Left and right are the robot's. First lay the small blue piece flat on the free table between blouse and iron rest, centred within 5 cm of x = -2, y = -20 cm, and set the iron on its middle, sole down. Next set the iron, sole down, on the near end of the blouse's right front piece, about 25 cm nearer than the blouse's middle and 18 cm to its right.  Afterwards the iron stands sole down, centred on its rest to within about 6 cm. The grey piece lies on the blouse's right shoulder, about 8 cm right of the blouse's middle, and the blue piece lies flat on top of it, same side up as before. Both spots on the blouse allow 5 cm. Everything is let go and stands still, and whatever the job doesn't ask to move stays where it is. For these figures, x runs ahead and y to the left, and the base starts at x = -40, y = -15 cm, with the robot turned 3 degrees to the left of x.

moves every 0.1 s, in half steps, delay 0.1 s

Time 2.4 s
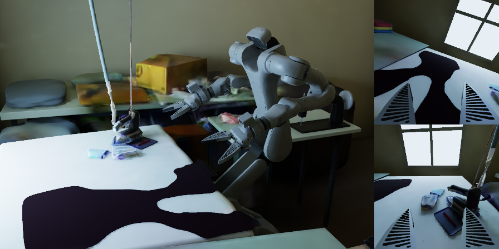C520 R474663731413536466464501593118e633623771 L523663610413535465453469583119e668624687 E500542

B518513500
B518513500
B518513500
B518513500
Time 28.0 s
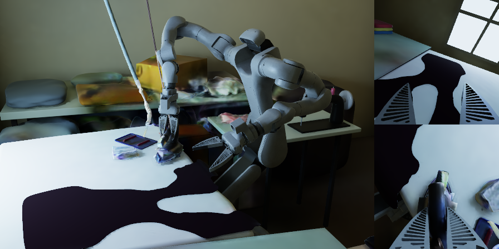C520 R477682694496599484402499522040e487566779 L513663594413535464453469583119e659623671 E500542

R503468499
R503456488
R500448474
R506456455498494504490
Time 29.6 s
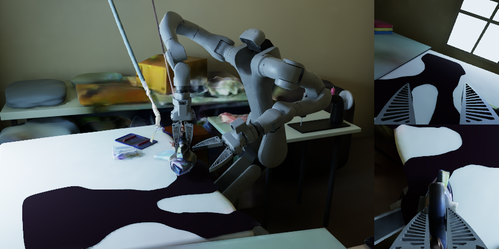C520 R496675651501599484400500495040e477556733 L513663594413535464453469583119e659623671 E500542

R498532488e491532496
R495528491e492530499
R498520490
R496514490
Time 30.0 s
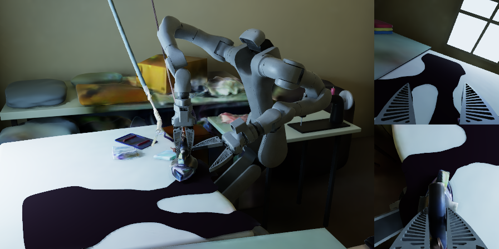C520 R497681650502599485400501495040e475562731 L513663594413535464453469583119e659623671 E500542

R493512491
R493504491
R493500491
R494500493
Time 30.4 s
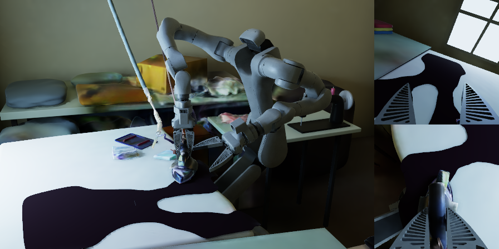C520 R497684649502599484400501495040e475563730 L513663594413535464453469583119e659623671 E500542

R494498493
R494498493
R494498493
R496498494
R497500497
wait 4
R498500499500500500523
R498500499500500500523
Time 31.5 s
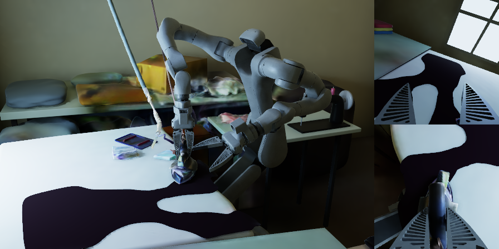C520 R497684649501599483400501495040e475564730 L513663594413535464453469583119e659623671 E500542

R500498500500500500522
R507500505500498500506
R507500505
R503500503
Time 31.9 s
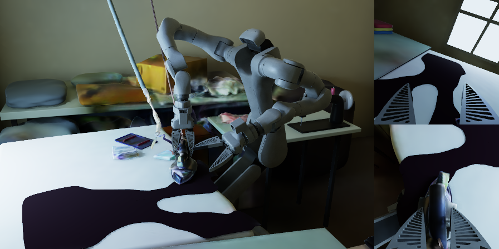C520 R496684648501599483400500495060e475564730 L513663594413535464453469583119e659623671 E500542

hold
hold
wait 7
R500500500500500500460
R500500500500500500460
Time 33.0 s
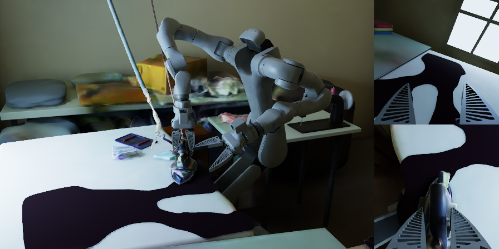C520 R496684648501599483400500495051e475564731 L513663594413535464453469583119e659623671 E500542

R500500500501500498460
R502500501501500498462
R502500501500500500462
R503500499500500500462
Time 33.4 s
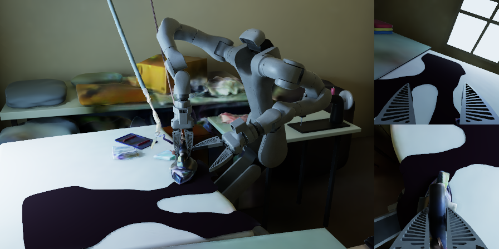C520 R496684648501599483400500495039e475564731 L513663594413535464453469583119e659623671 E500542

R503484499
R500468500
R495448507
R487438510
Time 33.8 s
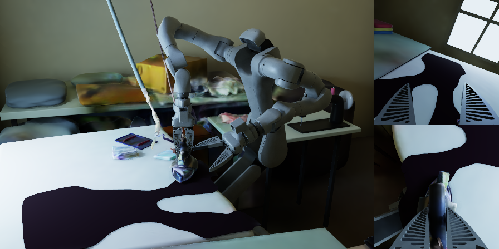C520 R497680649501599484400501494039e475562732 L513663594413535464453469583119e659623671 E500542

R477448525499508502490
R468458536497516501490
R452476558499520502490e501502576
R442486571500522500490e502518590
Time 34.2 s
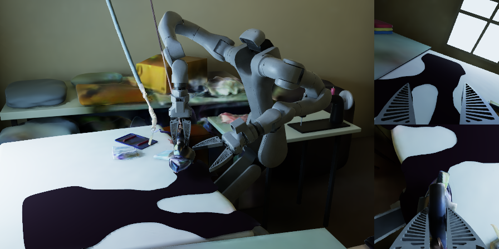C520 R492672656500599483400500501040e477557741 L513663594413535464453469583119e659623671 E500542

R436496586498524499490
R434498592498526499490
R426494591499528502490
R425492588499528502490
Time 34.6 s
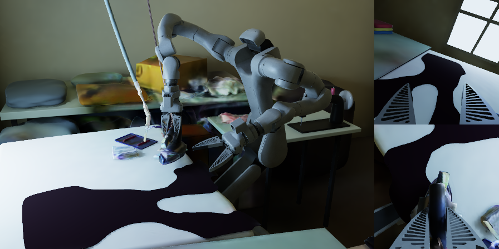C520 R480672674498599484402501518040e479562760 L513663594413535464453469583119e659623671 E500542

R426492591497526501490
R428492591497526501490
R428492591497528501490
R428492591497528501490
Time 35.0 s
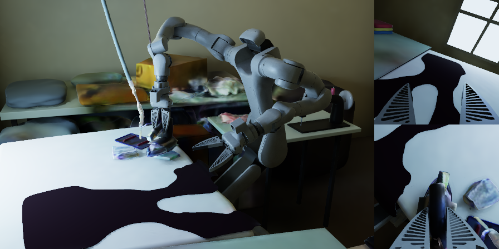C520 R466672693495599485406501535040e485568777 L513663594413535464453469583119e659623671 E500542

R428494591499526502490
R429496592499526502490
R431496593497528501490
R431496595498528499490
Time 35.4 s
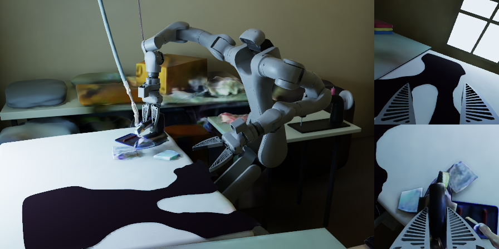C520 R452672712492599486414500552040e493574788 L513663594413535464453469583119e659623671 E500542

R431496593498526499490
R433494589499526502490
R443496576499524502490e518500514
R451498566500522500490e513492510
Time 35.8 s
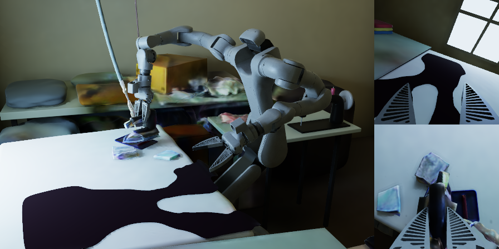C520 R440673731490599488425501567040e498580793 L513663594413535464453469583119e659623671 E500542

R453492541497514503490
R457500530498508506490
R481518514
R492526503e504490502
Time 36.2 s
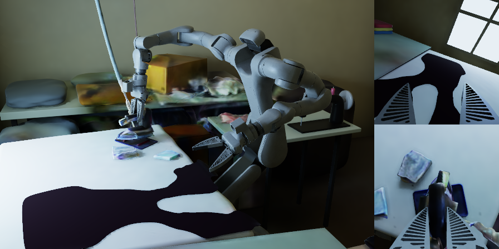C520 R433675740489599489432500573039e499580794 L513663594413535464453469583119e659623671 E500542

R496526498e502484501
R484504496
R477498488498500506490
R492506499
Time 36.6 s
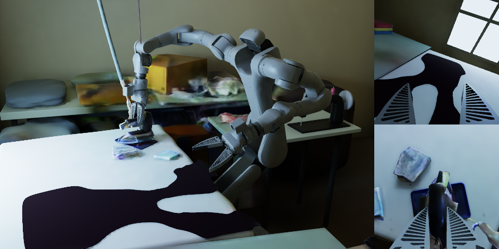C520 R433680741489599488432501573039e500579794 L513663594413535464453469583119e659623671 E500542

R496506500
R496500498e502484501
Re502484501
R496496498
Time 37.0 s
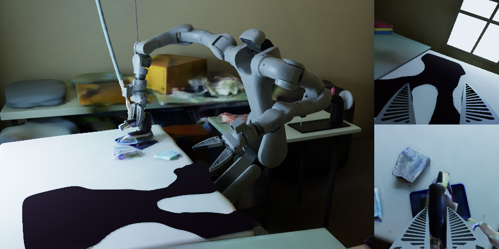C520 R432681740488599488432501573039e500577794 L513663594413535464453469583119e659623671 E500542

hold
hold
hold
hold
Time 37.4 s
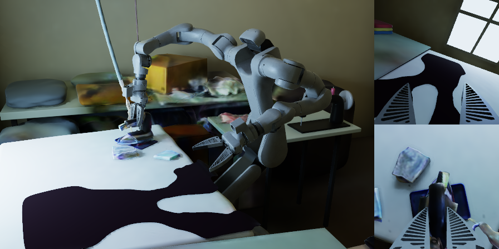C520 R432681740488599488432501573039e500577794 L513663594413535464453469583119e659623671 E500542

hold
hold
hold
hold
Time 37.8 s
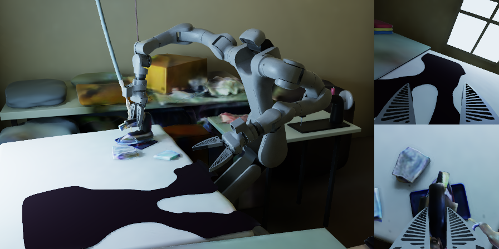C520 R432681740489599489432501573039e500577794 L513663594413535464453469583119e659623671 E500542

hold
R500498500499500502540
R500498500500500500540
R500498500500500500540
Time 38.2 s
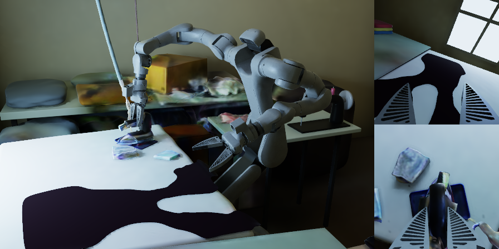C520 R432680740488599488432500573055e500576794 L513663594413535464453469583119e659623671 E500542

R502500501500500500540e501474498
R501478498500500500540e502460496
R484440491498498504526
R489434495500500500510
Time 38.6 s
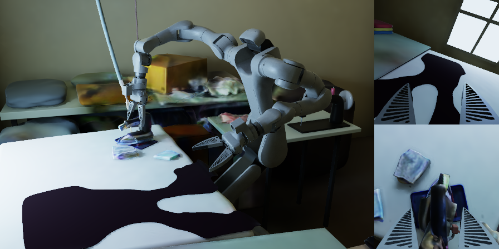C520 R431677739488598488432500573113e500572793 L513663594413535465453469583119e659623671 E500542

R494432498
R494446482499508502500
R496468472498514504500
R493488449498524510500e499470491
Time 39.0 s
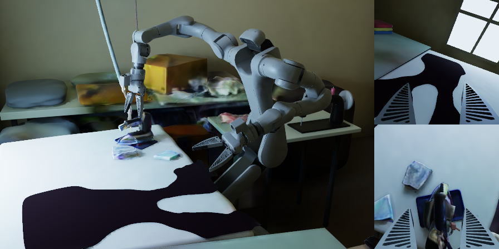C520 R430665735486598487434501575118e498566791 L513663594413535465453469583119e659623671 E500542

R487498426495532513500e497478492
R483518415496534516500
R485542411494536515500
R492576419495534513500e469524476
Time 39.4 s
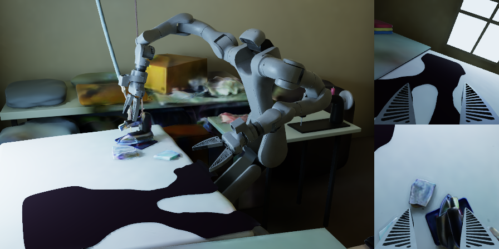C520 R426665718474596487452499588118e496564789 L513663594413535465453469583119e659623671 E500542

R494596426495532511500e456534465
R505612441498528506500
R506612455498522504500
R506592470499516502500
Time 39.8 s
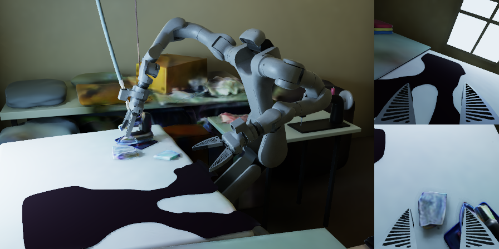C520 R423680701462592488471500596118e489568782 L513663594413535465453469583119e659623671 E500542

R507574483502514501500
R507544499502508501500
R509524510
R503512514
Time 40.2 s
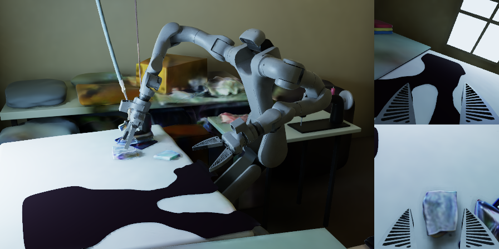C520 R423690696460591490478501598118e483573776 L513663594413535465453469583119e659623671 E500542

R500510515
R500510515
R498504510
R498502506
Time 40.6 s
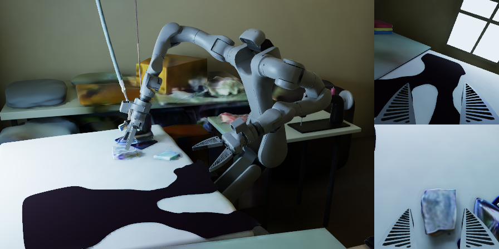C520 R424692697460591491479500598118e483573776 L513663594413535464453469583119e659623671 E500542

hold
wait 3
R501520498501502498500
R501540498
R505552498
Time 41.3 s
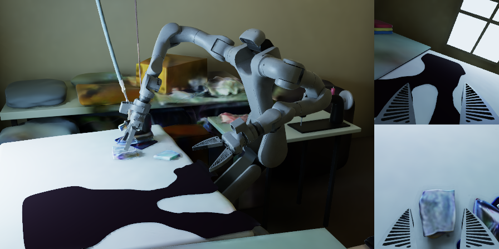C520 R423694697460591492479500598118e483574775 L513663594413535464453469583119e659623671 E500542

R507552499
R505542498
R504532500
R503516499e494500489
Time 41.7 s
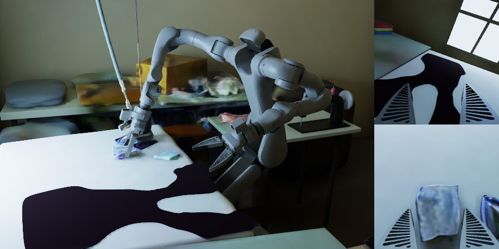C520 R423702697461592492480500598118e481577772 L513663594413535464453469583119e659623671 E500542

R503508497e496494490
R503502499
hold
R504500502
